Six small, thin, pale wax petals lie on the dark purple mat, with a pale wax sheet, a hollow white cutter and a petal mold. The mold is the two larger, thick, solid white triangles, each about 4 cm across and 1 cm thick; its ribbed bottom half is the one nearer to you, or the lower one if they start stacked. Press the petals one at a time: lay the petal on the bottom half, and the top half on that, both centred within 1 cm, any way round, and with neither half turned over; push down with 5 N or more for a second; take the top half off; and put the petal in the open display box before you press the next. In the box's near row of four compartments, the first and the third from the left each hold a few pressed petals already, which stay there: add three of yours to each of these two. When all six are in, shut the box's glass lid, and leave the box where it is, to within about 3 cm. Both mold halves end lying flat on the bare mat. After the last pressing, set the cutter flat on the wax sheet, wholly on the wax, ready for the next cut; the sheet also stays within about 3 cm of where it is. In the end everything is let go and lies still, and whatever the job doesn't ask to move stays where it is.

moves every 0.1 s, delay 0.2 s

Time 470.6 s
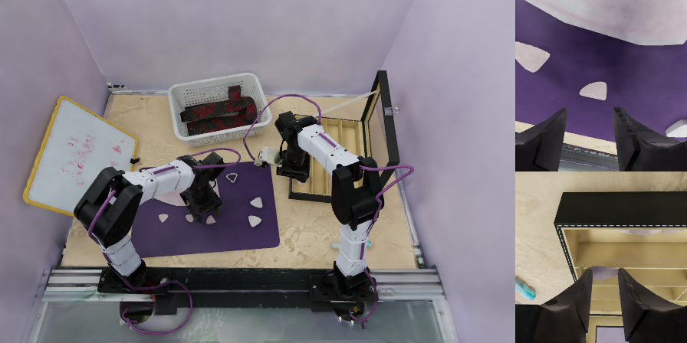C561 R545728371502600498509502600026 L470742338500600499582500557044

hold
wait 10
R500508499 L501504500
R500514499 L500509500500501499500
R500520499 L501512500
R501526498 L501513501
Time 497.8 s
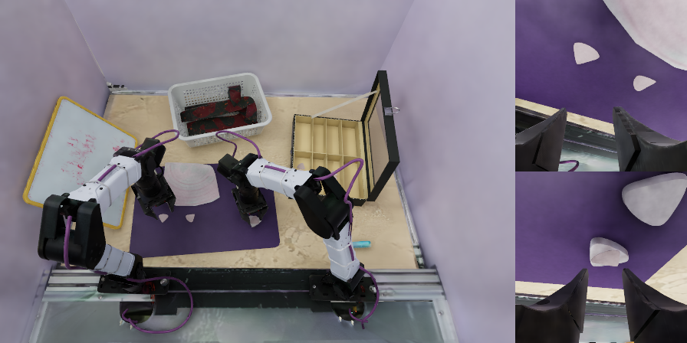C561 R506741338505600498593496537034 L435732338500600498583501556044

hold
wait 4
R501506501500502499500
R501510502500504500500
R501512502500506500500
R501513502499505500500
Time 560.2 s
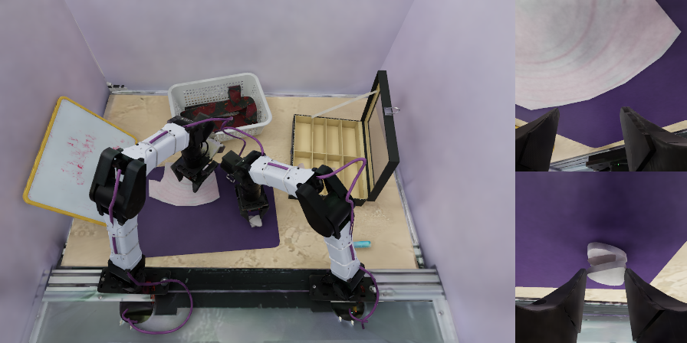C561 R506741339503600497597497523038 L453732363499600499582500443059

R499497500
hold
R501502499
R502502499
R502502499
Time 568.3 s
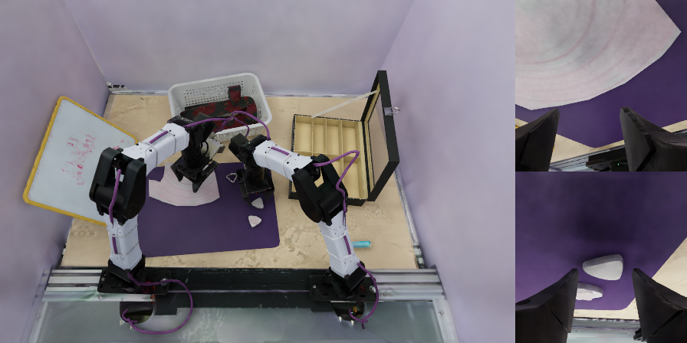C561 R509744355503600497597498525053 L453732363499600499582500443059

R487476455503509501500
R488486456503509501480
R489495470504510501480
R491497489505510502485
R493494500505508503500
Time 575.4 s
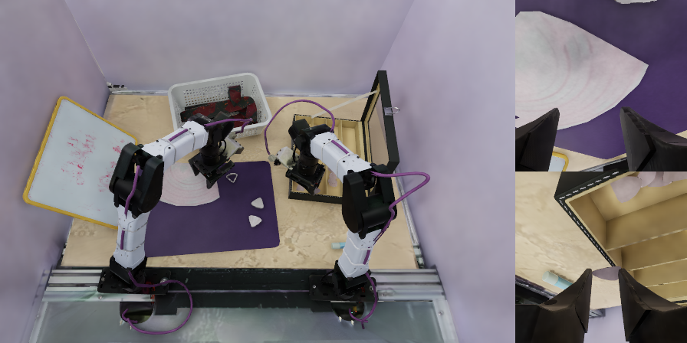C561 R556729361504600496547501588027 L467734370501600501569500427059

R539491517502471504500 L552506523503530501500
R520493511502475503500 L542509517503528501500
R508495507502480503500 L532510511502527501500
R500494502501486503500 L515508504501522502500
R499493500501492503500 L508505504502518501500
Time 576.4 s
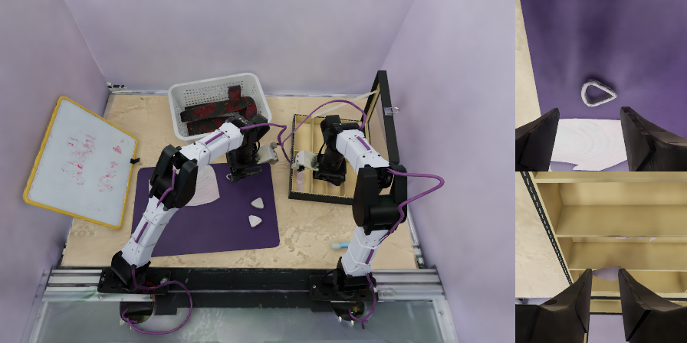C561 R574730370503600498509502600027 L488740380502600503528502404059

R499491497 L505500500502503500500
R500491497 L504500500501503500500
R501494497 L503500501
R501498498 L502500502
L501499502
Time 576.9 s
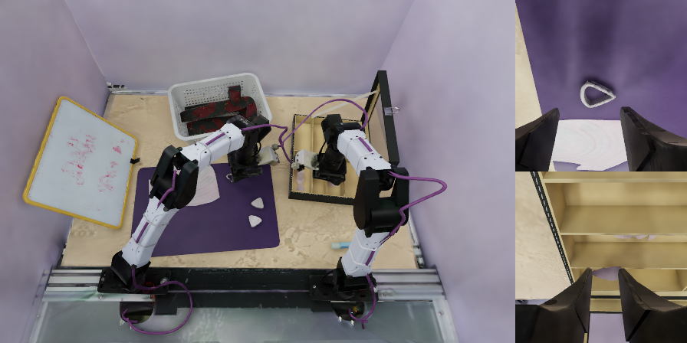C561 R573728369501600499508501600027 L489740379502600504524503403059

L501500502
L501500502
L501500502
L501499502
hold
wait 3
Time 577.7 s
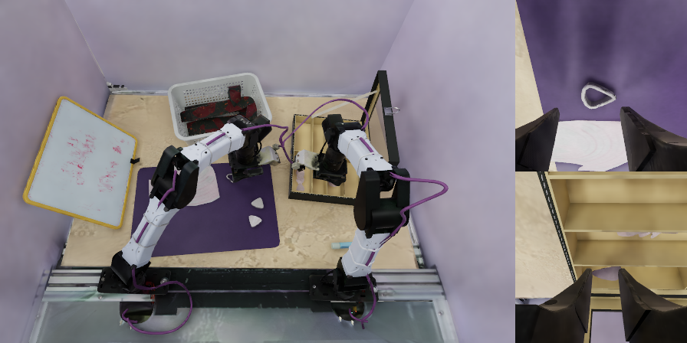C561 R573728369501600499508501600027 L490740380502600504524503403059

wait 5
R500506501 L498506498499499501500
R500512501 L497512497498499502500
R500518501 L496515496497499503500
R500523499 L496517496497499503500
R500521498 L497512497497499502500
R500519499 L497509497
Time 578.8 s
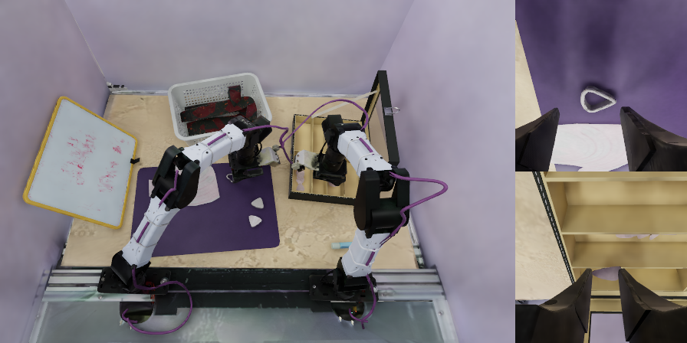C561 R573729369501600499508501600026 L489743379501600503524502403059

R500517500 L498506497
R500517499 L498505498499499501500
R500518498 L497506498
R500518498 L497507497
R500517498 L497507497
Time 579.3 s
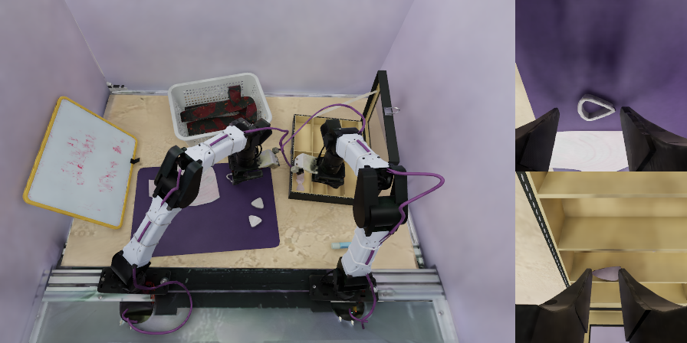C561 R573734369501600499508501600026 L489745379500600501523501403059

R500516498 L497506497
R500514498 L497506497
R500512498 L497506497
R500510497 L496506496
R500508496 L496506496
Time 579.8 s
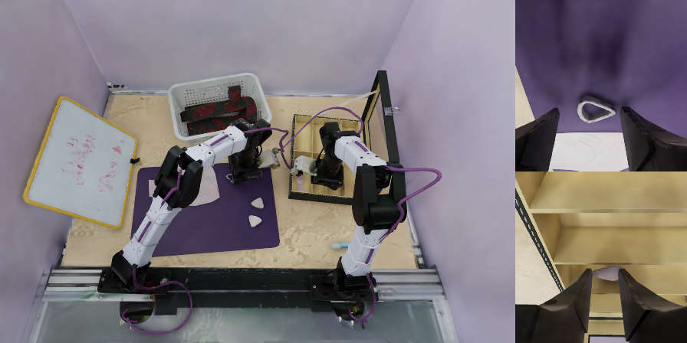C561 R573737369501600499508501600026 L489745379500600501524501403059

R500508496 L497505496
R500508495 L498502498
R500508495
R500507496
R500504498
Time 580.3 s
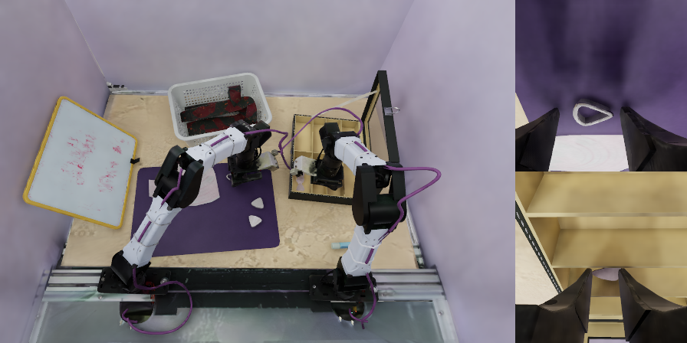C561 R573738369501600499508501600026 L488747378499600500524500403059

hold
hold
hold
hold
R500499500500500500514 L500500500499500500494
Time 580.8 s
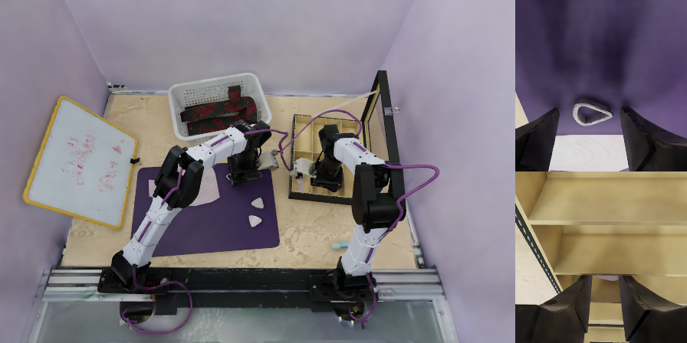C561 R573740368501600498508502600026 L488747378499600500524500403059

R500499500500500500507 L500500500499500500494
R500499500500500500505 L500500500500500500488
L500500500500501500488
L500500500500500500488
L500500501500500500488
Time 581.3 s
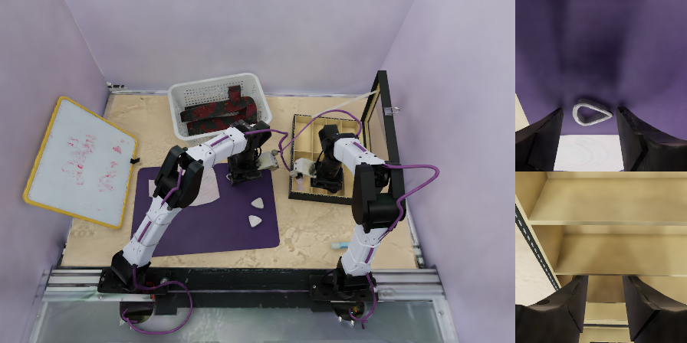C561 R573740368501600498508502600034 L488747378499600500524500403048

L500499502500501500488
L501500502500501500488
L501499501500501500488
L501499501500501500494
L501499501500501500494
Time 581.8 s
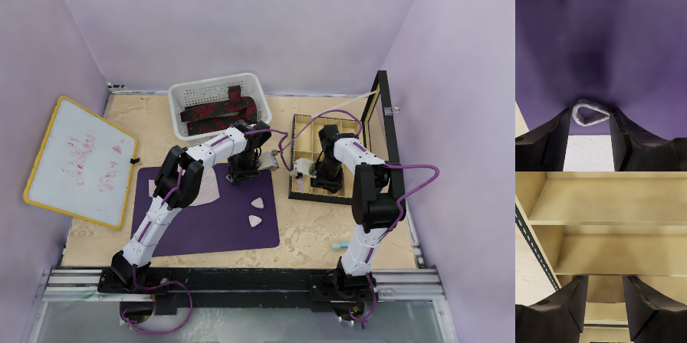C561 R573740368501600498508502600034 L489747378499600499525499403036

L500499502500501500494
L500499501500501500504
R500492501 L500493500
R500485501 L500485499
R500478501 L500479500
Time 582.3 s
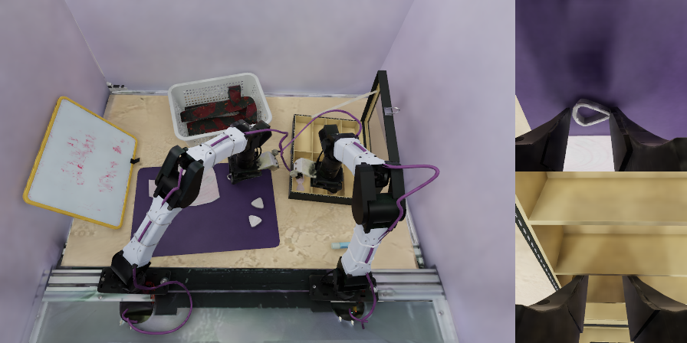C561 R573740368501600498508502600034 L489747378499600500524500403036

R500471502 L498475498
R500467503 L488475495499497501500
R500464502 L478476491498495502500
R500464500502501500500 L458480487498494502500
R500465500503503500500 L441480485499492500500
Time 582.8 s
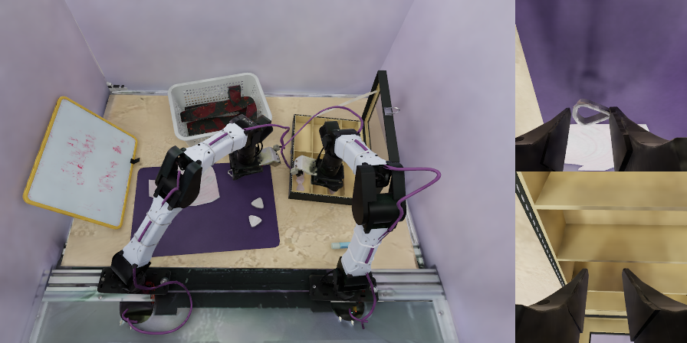C561 R573736369501600497508503600034 L489742379500600501524501403036

R500465499505508502500 L430480488501491498500
R500465498507512503500 L431481495505491496500
R501460496509518506500 L441488499507493495500
R502456495511522507500 L447497497506495496500
R502452493513525509500 L463504498505496496500
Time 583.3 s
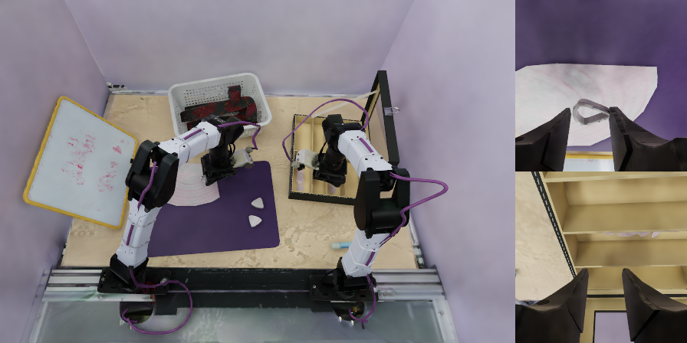C561 R573727368500600500514500599034 L465740372496600494534496406036

R501451491513526510500 L476508500505497497500
R500451488513526510500 L490504503505498497500
R501452486513527510500 L498499503505499497500
R501453485513527510500 L501493503504500497500
R501454485513527511500 L501492501503500497500
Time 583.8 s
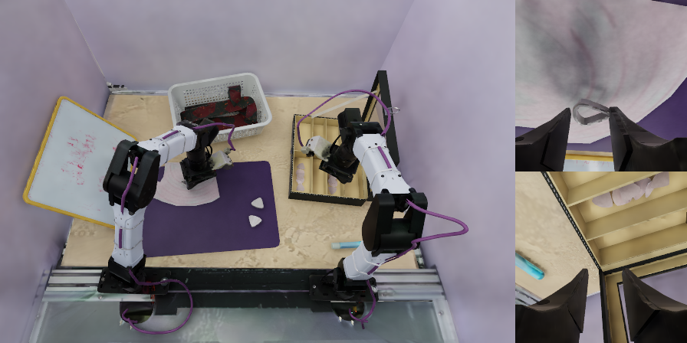C561 R575713365495599515541488591034 L451743370497600495540496408036

R501456485513526511500 L500492499503500498500
R501457486513526511500 L501492498502500498500
R501457487513526511500 L501492498
R501456487513526511500 L501494499
R504456488514526511500 L501498498
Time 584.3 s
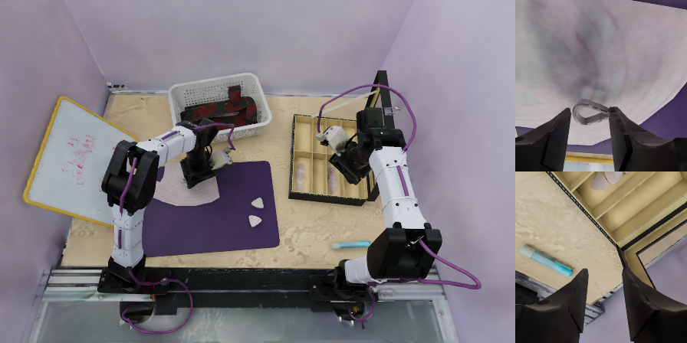C561 R577699358493595530568482571034 L451743371498600497540498408036

R505457488514526510500 L500501497
R509458489514526510526 L500502497
R510459491514526510526 L501502499
R515461494514526510519
R517462495514525510500
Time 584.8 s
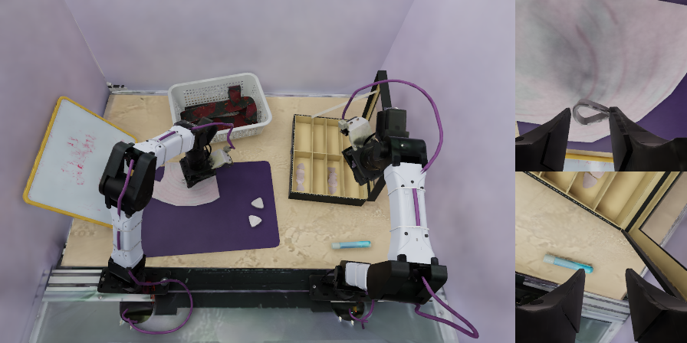C561 R580686353497589545588481544049 L451741371499600498540499408036

R520463497515525510500
R521463498515524509500
R520465500515522509500
R519466502515520508500
R514471503513515506500
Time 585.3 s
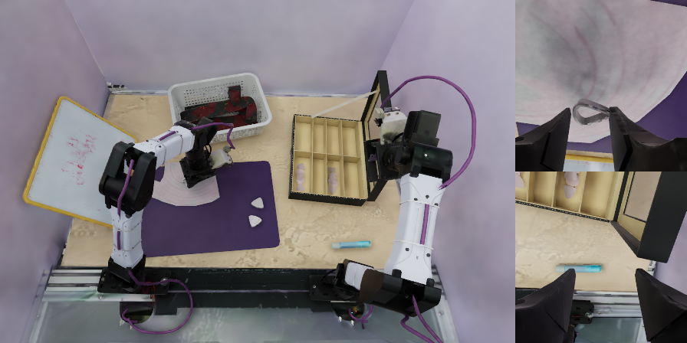C561 R589676350506583556598486511059 L451741371499600498540499408036

R509475503511511505500
R503479504509506503500
R501483505508503502500
R499486505507501501500
R499487504506501500500
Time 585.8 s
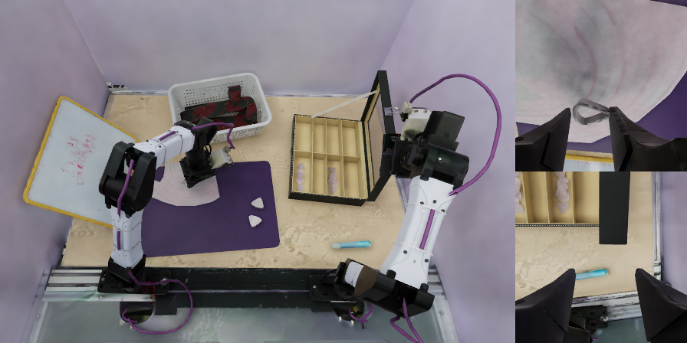C561 R594671349511579561599492493059 L451741371499600498540499408036

R500487504506500500500
R500487504506500500500
R500487504506500500500
R500490504505500499500
R500493503503500499500
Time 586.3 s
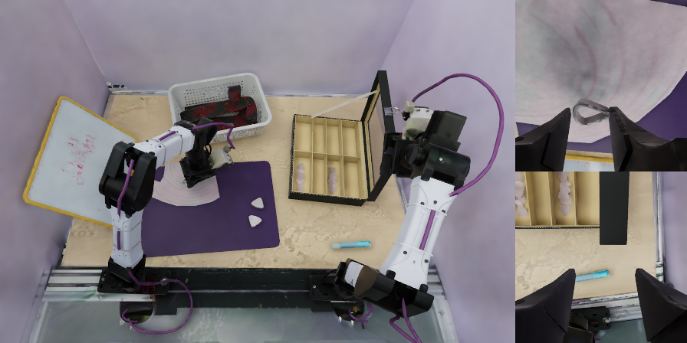C561 R594670350511578562599493492059 L451741371499600498540499408036

R501496503
R501498503
R501500503
R501501502
R500502502
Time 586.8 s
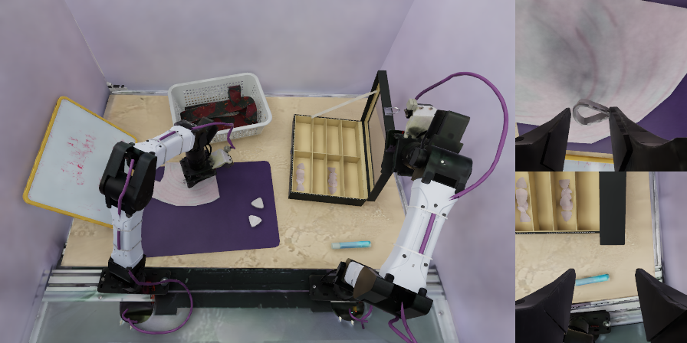C561 R594667350511575565599493491059 L452742371499600498540499408036

R501502501
R501502501
R501502500
hold
hold
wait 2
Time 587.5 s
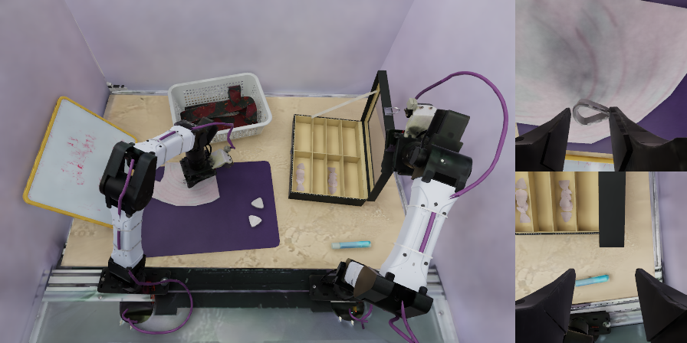C561 R594668350511575565599493491059 L452742371499600498540498408036

R503503505500500501500 L500504500
R505506510 L500508500
R506510520 L499511499
R506513527 L499512499
R505515531 L498512497
R504516531 L498512495
R502514523 L497510494
R502513520 L497509494
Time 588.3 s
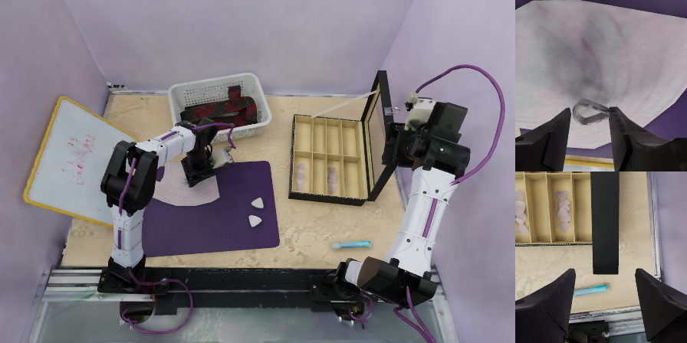C561 R597670358510575565599494491059 L452743372500600500540500408036

R503513517 L497508494
R502514516 L496508493
R502514514 L496508493
R501511509 L496508493
R501510507 L496507493
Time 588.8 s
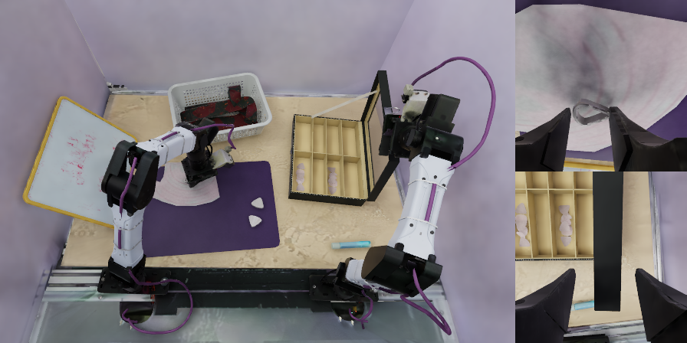C561 R597673366509574566600494492059 L452744372500600500540500408036

R500510506 L496507493
R500510508 L497505494
R500511509 L498503497
R501511508
R500508505
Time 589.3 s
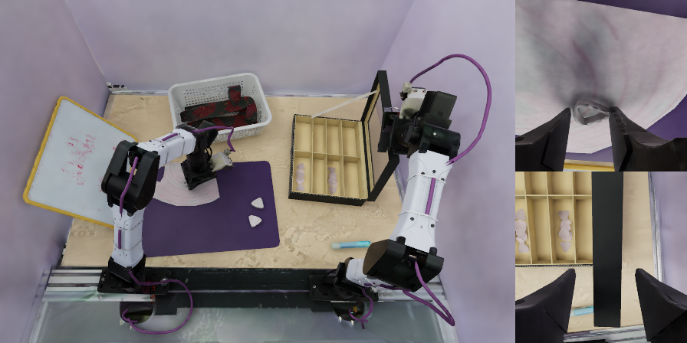C561 R597674369510574566600495492059 L452746371499600498540498408036

R500506503
R499505501
R499505500
R500505500
R500506500
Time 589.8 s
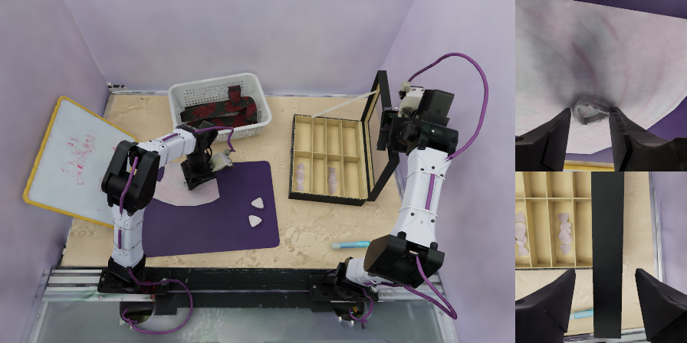C561 R598675371510574566600495492059 L452746371500600498540498408036

R499506500
R499506500
R500506499
R500505498
R500503499
hold
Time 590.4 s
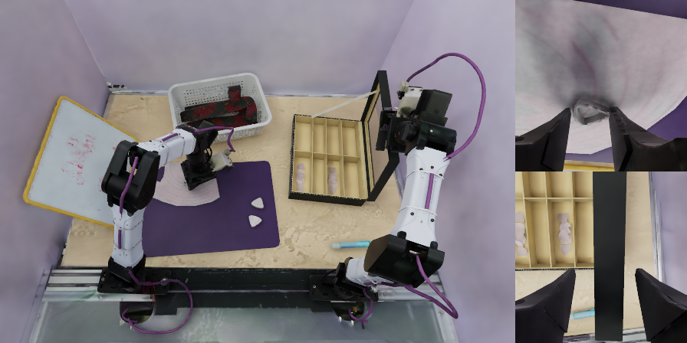C561 R597676371510575566599494492059 L452746371500600498540498408036

hold
hold
R500500499500500501460 L500500500500500500520
R500500499500500501460 L500500500500500500520
R500500499500500501462 L500500500500500500516
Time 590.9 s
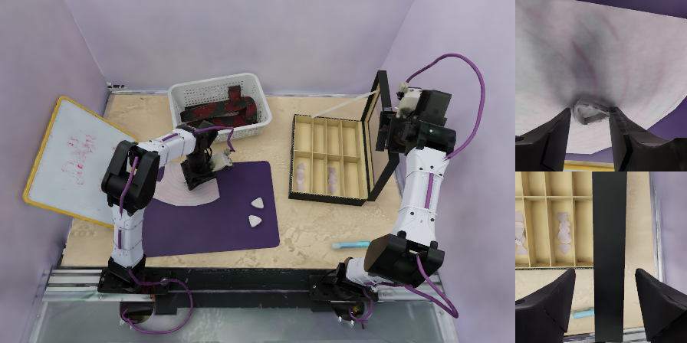C561 R597676371510575565599494492054 L451746371500600498540498408038

R500500499500500501485
R499500500500500501485
R499500500500500501485
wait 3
R495501500500500498490 L500491500
R490501500499500495490 L500483500
R484502501499501490490 L500468498
R479503501499501486490 L501454497
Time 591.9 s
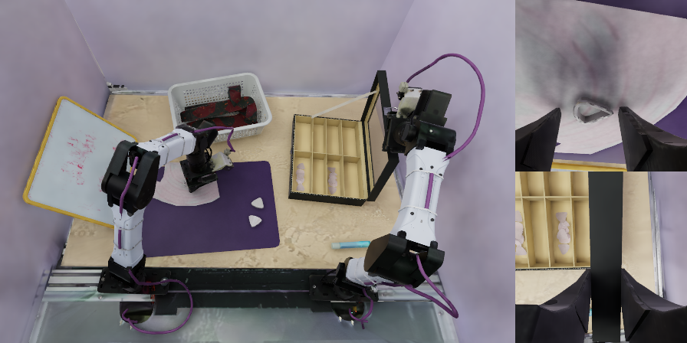C561 R598676371511575565599493491026 L451746371499600498540498408055

R480503501499501486490 L502448498
R479504501499501485490 L502442491504500499500
R477505501499501484490 L501442482503500499500
R478505501499501484490 L500447477
R474507501499501482490 L501454476
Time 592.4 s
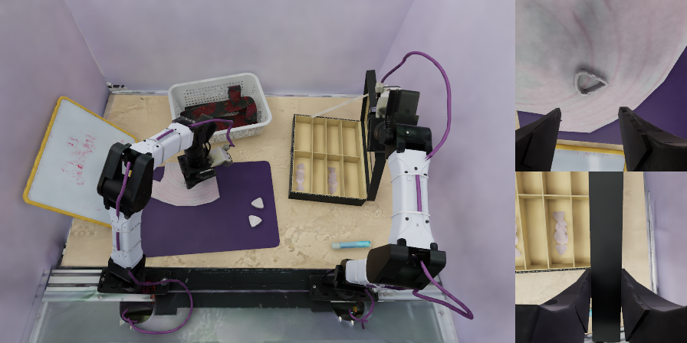C561 R589677372522574564597479492026 L451736369499600497540498408055

R471508502498502481490 L503461477
R467511502498502478490 L504471483
R468513503498503477490 L504478489
R470515503499503476490 L504484493
R471516503499503476490 L504487496
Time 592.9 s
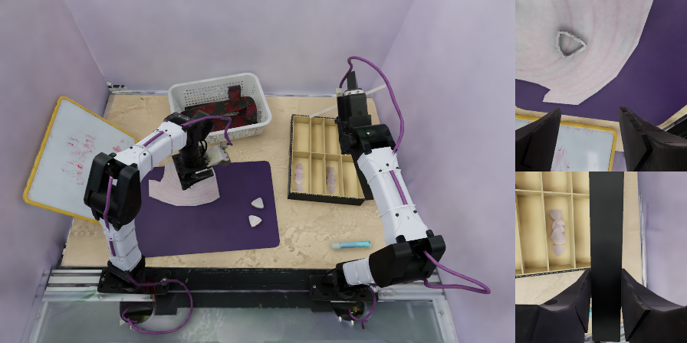C561 R575681373536569563590458494026 L450725363499600497540498408055

R472518503500503476490 L504487497503500499500
R472520502500503476490 L504487497503500499500
R474521502500503477490 L504487498503500499500
R477520501500503478490 L503490499
R486513501500503483490 L501494501
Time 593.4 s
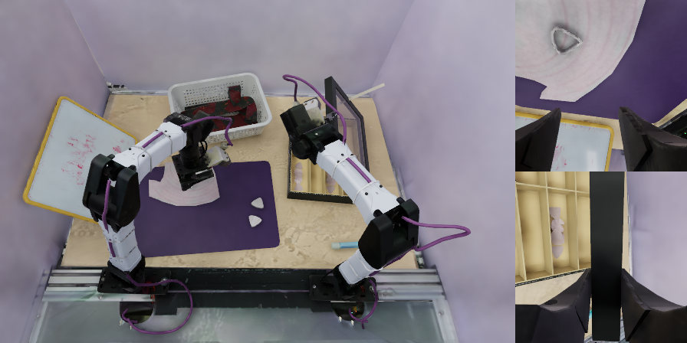C561 R561690375554558561575434496026 L450723361499600497540498408055

R490510500500503486490 L500498503
R493506500501502489490 L500500503
R493505500501502490490 L500501502
R494504500501502491490 L500501502
R496502501501503493490 L500501501
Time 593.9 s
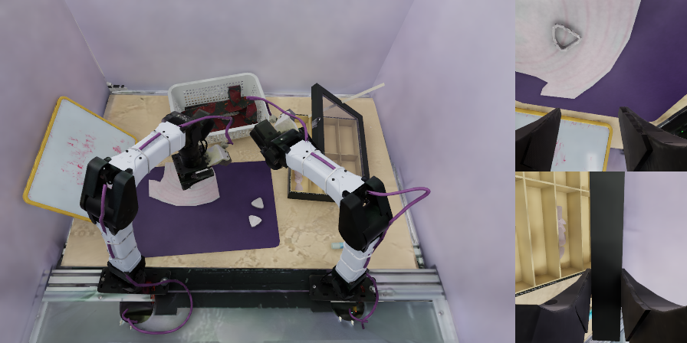C561 R553698376564547561561421497026 L451721361499600499540499408055

R497500501501502494490
R498499500501502495490
R497499501501502495490
R497499501502502495490
R497500501502502495490
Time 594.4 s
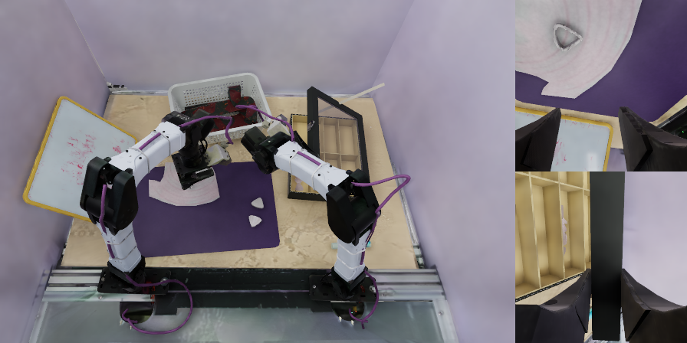C561 R550702376568543560555417498026 L451721361499600499540500408055

R499497501502501496490
R501495501502501497490
R502493501
R501493501
R501493501
